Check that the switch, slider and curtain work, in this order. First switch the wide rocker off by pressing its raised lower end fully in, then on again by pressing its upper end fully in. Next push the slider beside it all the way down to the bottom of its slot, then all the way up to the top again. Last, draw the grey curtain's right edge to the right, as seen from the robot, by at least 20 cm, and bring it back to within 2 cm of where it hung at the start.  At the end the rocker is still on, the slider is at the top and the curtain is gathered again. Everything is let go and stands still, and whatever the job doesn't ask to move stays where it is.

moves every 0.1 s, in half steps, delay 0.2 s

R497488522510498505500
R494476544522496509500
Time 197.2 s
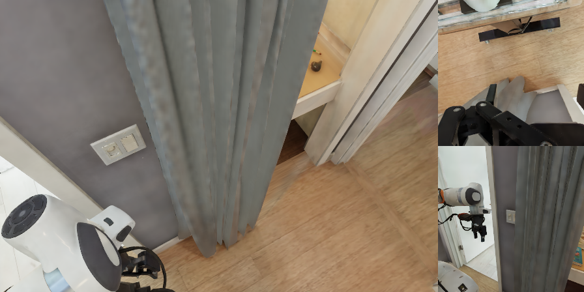C561 R451689266524596487404521480088e513606188

R492460570533494516500
R496446586541492518500
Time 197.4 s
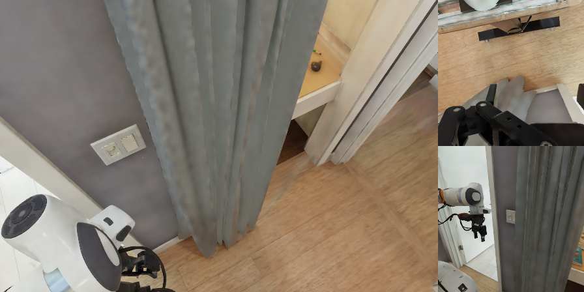C561 R450689268522597489404520480088e513606188

R499438594547492520500
R503436596549490521500
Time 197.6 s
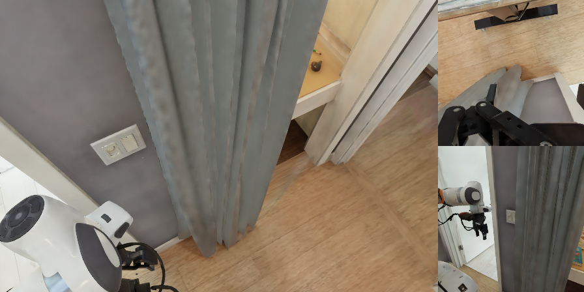C561 R448686274518598498403517481088e514607186

R505438594549490521500
R507442594549490521500
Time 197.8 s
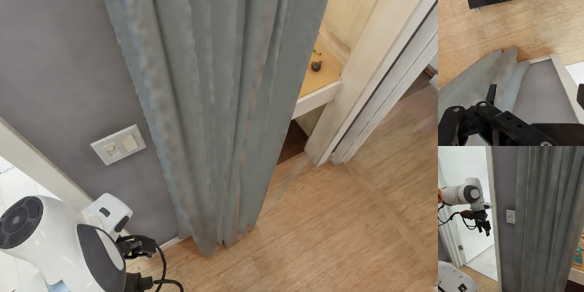C561 R447682279514599507403515481088e515608184

R507444594549490521500
R507446594549490521500
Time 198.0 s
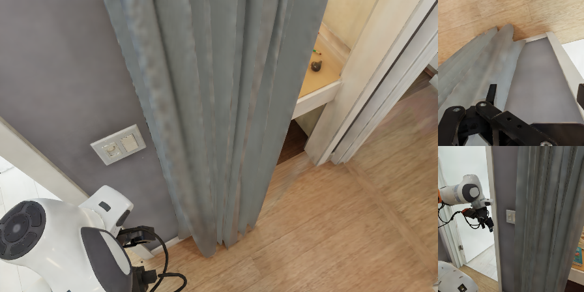C561 R445676288506597522402511480088e516610181

R507446592549490519500
R507446592549490519500
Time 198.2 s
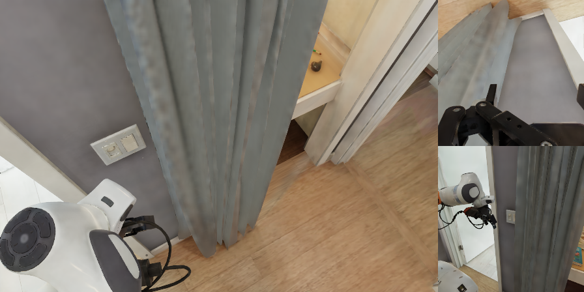C561 R444672295500594533402507480088e517611179

R507444591547490516500
R507444591547492516500
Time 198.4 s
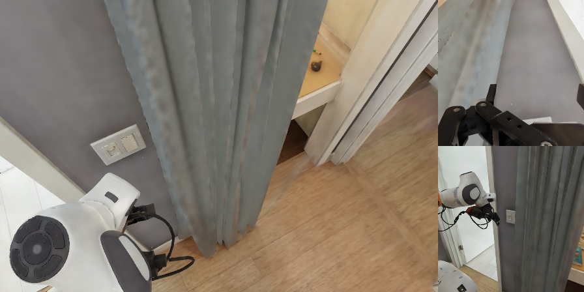C561 R443668303494589544402504478088e518612177

R508452579541492514500
R509460565535494512500
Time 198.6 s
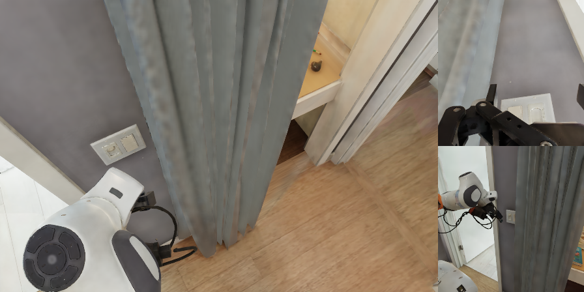C561 R443664309488583554403501477088e517613176

R512476541524496505500
R513486523514496501500
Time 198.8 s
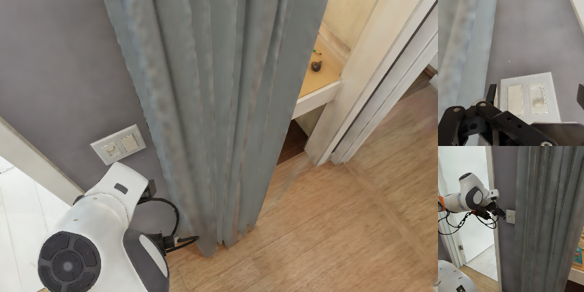C561 R442661315484577561403499476088e517613176

R511492511508498498500
R512492507506498498500
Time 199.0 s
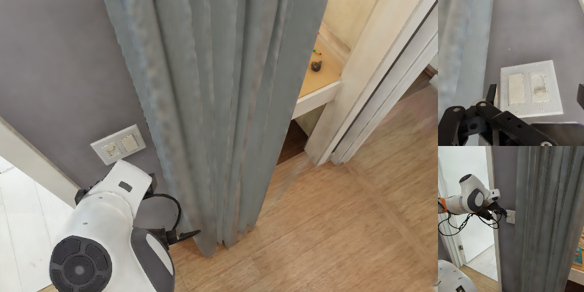C561 R442660317482575564403499475088e517613176

R512494505506498498500
R512494505506498498500
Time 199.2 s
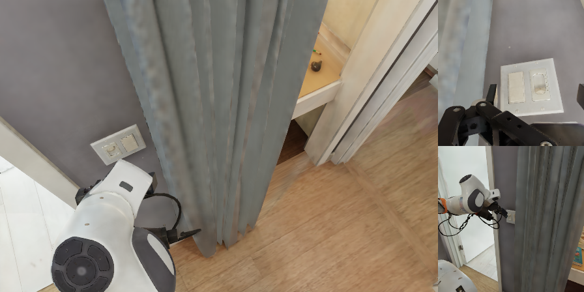C561 R442660317482575564403498475088e517613176

R512496503
R510498503
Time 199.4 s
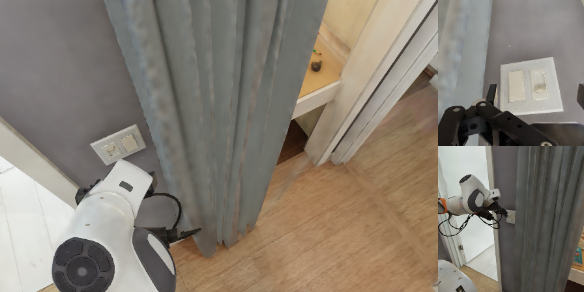C561 R442659317482574565403499475088e517613176

R506498500
hold
